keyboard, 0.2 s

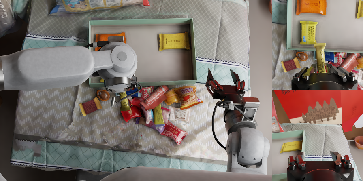R 262 1064 297, -7 56 83, 99 12 0, 69. L -43 1078 239, 1 100 1, 100 -1 9, 23. Camera 1176, 0 98 21, 100 0 0

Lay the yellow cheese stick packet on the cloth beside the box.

R> x1 L> a26 w10 x3
